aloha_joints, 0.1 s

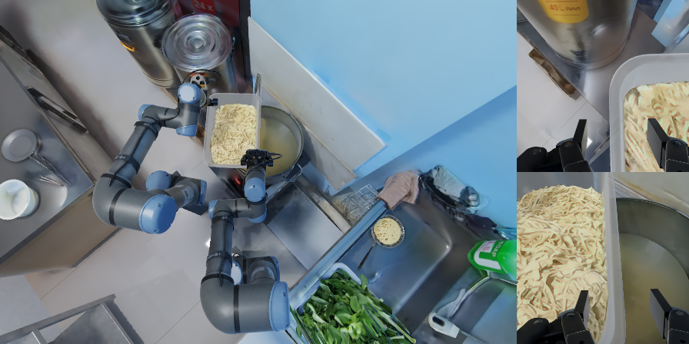R joints -36 -84 -137 -4 86 3, 425 72 364, 48 52 -71, 74 -67 0, 55. L joints -51 -71 -130 -47 93 -9, 398 421 368, 26 28 -93, 74 -67 0, 54. Camera 182 -223 1510, 16 19 -97, 77 -64 0
[-0.886, -1.239, -2.275, -0.817, 1.628, -0.158, 0.62, -0.629, -1.469, -2.386, -0.075, 1.498, 0.060, 0.63]

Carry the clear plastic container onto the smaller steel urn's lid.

[-0.883, -1.291, -2.332, -0.709, 1.626, -0.155, 0.62, -0.632, -1.562, -2.409, 0.038, 1.499, 0.057, 0.62]
